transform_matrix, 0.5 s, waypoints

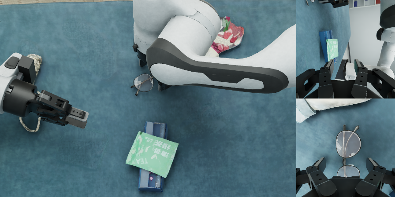R 614 -23 20, -1 0 -100, -86 -51 0, 80. L 449 147 130, -31 -92 -23, -12 -20 97, 43. Camera 105 15 885, 45 -2 -89, -5 -100 0
right matrix: 0.507 -0.862 -0.005 0.614 -0.862 -0.507 0.005 -0.023 -0.007 0.002 -1.000 0.020; gripper: 0.080
left matrix: 0.945 -0.115 -0.306 0.449 -0.324 -0.200 -0.925 0.147 0.045 0.973 -0.226 0.130; gripper: 0.043

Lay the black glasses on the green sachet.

right matrix: 0.508 -0.861 0.000 0.613 -0.861 -0.508 -0.004 -0.025 0.003 0.002 -1.000 0.021; gripper: 0.081
left matrix: 0.933 -0.088 -0.350 0.443 -0.361 -0.221 -0.906 0.157 0.002 0.971 -0.238 0.134; gripper: 0.042
